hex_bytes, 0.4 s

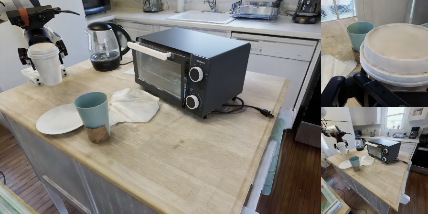R -373 232 644, 48 34 -81, -87 3 -50, 79. Camera 406, -2 54 84, 100 4 0

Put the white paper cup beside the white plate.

643A037DB79E80282B1C1
